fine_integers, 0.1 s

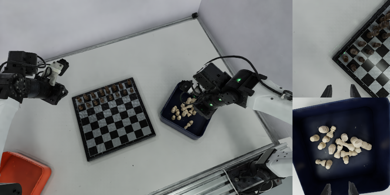R 278 -278 117, 17 10 -98, 48 -88 0, 24. L 502 175 151, 27 -28 -92, -73 -69 -1, 24. Camera 127 -12 771, 36 -14 -92, -36 -93 0
27771,-27829,11678,-29786,-7563,-2988,2410,50187,17526,15064,27007,-11666,5453,2378

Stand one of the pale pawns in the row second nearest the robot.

27800,-27542,11215,-27794,-10863,-3520,2330,50198,17341,14382,26944,-11808,5391,2346
